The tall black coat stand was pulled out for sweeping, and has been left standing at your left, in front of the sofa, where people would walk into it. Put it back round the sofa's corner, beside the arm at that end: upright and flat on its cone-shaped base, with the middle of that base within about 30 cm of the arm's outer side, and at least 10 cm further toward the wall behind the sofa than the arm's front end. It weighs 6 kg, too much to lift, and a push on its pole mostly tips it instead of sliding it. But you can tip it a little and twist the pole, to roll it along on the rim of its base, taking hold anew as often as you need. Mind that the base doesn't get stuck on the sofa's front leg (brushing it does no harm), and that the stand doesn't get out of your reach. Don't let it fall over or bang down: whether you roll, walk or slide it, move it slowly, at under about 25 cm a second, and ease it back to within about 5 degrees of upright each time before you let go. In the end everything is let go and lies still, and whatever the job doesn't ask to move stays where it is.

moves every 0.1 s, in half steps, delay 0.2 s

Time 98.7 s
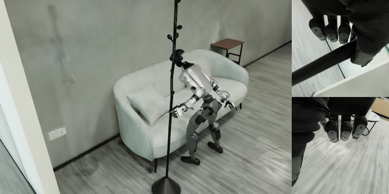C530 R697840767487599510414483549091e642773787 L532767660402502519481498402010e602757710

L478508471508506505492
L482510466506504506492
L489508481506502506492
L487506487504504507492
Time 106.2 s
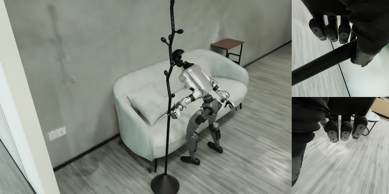C530 R697840767487599510414483549091e642773787 L529768653401498486514504401010e598761710

L505498450492498495492
L496498458492494495492
L492498467494490494492
L485500483493482492492
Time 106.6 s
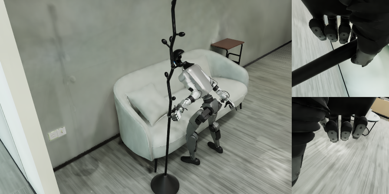C530 R697840767487599510414483549091e642773787 L529767645401497485515504401010e594760706

L481502492493474492492
L474500499493468492492
L463500504495466491492
L457498507495464491492
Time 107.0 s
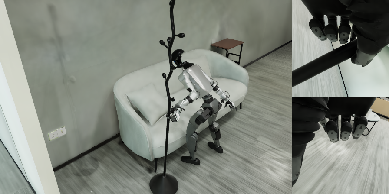C530 R697840767487599510414483549091e642773787 L526767642404497474526504404010e589761704

L458500509495464491492
L457500510496464493492
L454498509496466493492
L458498509496472493492
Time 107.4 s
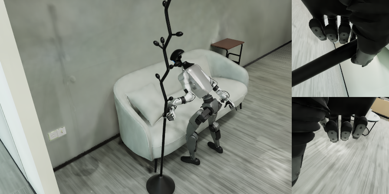C530 R697840767487599510414483549091e642773787 L520767641413498451549503413010e579764704

L460496508494476494492
L469498514494484494492
L474498523494488494492
L479496536493498497492
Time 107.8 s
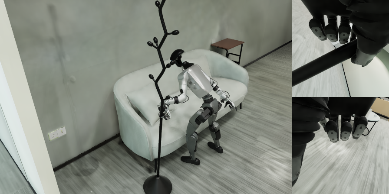C530 R697840767487599510414483549091e642773787 L514768642425500434566503425010e566766705

L483498545495502496492
L486498550493506497492
L486496550493506497492e496526535
L488496538495506499492e493524535
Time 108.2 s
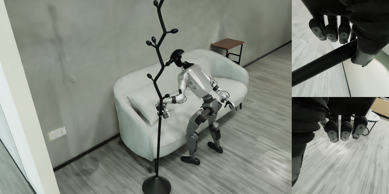C530 R697840767487599510414483549091e642773787 L513768647429500430570502429010e563768708

L491496531495504499492
L496496524495504499492
L493496527495504499492
L490498530495504499492
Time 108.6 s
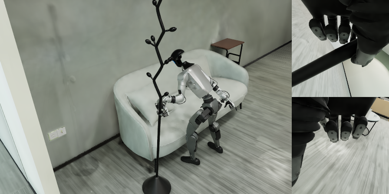C530 R697840767487599510414483549091e642773787 L512769652428501431569502428010e563771712

L487500529496504498492e487516533
L484500528496506498492e484516535
L481498527496508498492
L478500525496510498492
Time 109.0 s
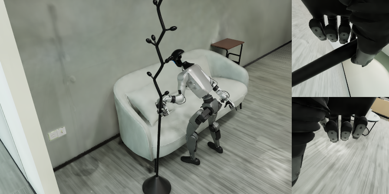C530 R697840767487599510414483549091e642773787 L513768654429500430570501429010e563773715

L474498523496510498492
L474500523496510498492
L476500522496510498492
L475498520496510498492
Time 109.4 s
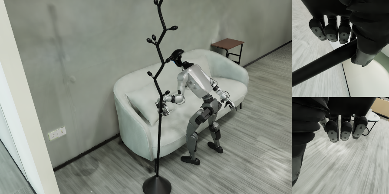C530 R697840767487599510414483549091e642773787 L514768655430499429571501430010e562774717

L475500520496510498492
L476500519496510498492
L476500519496510498492
L476500519496510498492
L476500519496510498492
L476500519498510497493
L477500521498510497493
L476500522496510498493
L475500520496510498493
L482500497496510498531
L489500474498510497531
L485486483497528499520
L477448497490542506500
L500500500500500500500
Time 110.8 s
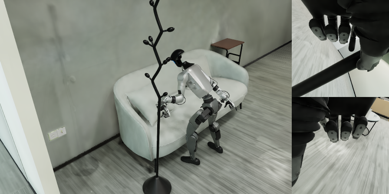C530 R697840767487599510414483549091e642773787 L515775654430509429571503430033e563774716

L500500500500500500500
L501504502499492498500
L496480493491508496500
L492480498489504497500
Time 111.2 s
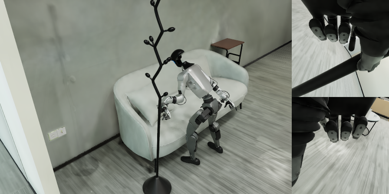C530 R697840767487599510414483549091e642773787 L516780654428514432569510429034e564774717

L493478497487502498500
L493478497486502497500
L495478496486502497500
L490478503486508497518
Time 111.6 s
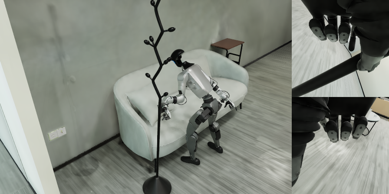C530 R697840767487599510414483549091e642773787 L516780654427514433568511428034e565774717

L485476509487512498518
L477460509483526503509
L464446510481538507500
L460432508481550511500
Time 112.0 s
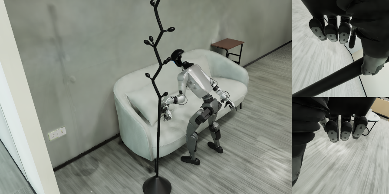C530 R697840767487599510414483549091e642773787 L518781654426517434567509427050e567774716

L457420507480554514500
L457414510481558516500
L459414513483558515500
L461416516483558515500
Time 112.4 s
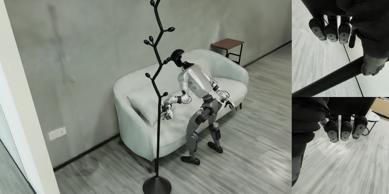C530 R697840767487599510414483549091e642773787 L517775653413513452549508413051e575771712

L462418518485558514500
L463420520485558514500
L467422522484558512500
L469426523482558513485
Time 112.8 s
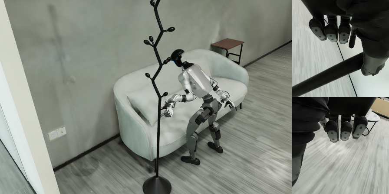C530 R697840767487599510414483549091e642773787 L515765654403507478523508403051e584766706

L471432522483558510485
L472442524483556510494
L473450525482554509500
L479464524481548507500
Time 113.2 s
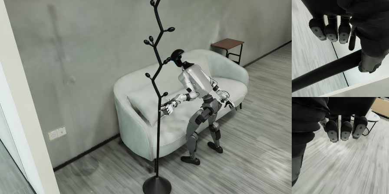C530 R697840767487599510414483549091e642773787 L514756655400500506494506400039e589760703

L482474525483544506500
L483482522485532502462
L485484521486520499462
L487488513486510497485
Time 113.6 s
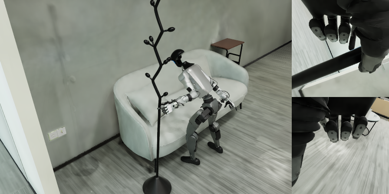C530 R697840767487599510414483549091e642773787 L514753657404494528472502404028e589758701

L487488513486508497485
L487488513486506497485
L486488511486506497490
L487488513487506498490
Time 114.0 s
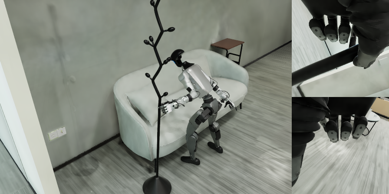C530 R697840767487599510414483549091e642773787 L514752658405494531468501405018e589757701

L488490512491506501490
L490490511494506501490
L490490511494506501490
L490490511494506501490
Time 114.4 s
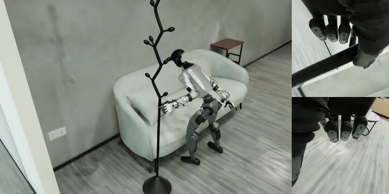C530 R697840767487599510414483549091e642773787 L514752658405496532468499405017e588757701

L490490511494506501490
L489490509494504501490
L489490509494504501490
L489490509494504501490
L489490509494504501490
L489490509494504501490
L489490509494504501490
L488484496494500501490
L487478482494496501490
L480476470494496501490
L476476461493496504490
L474474453493496504490
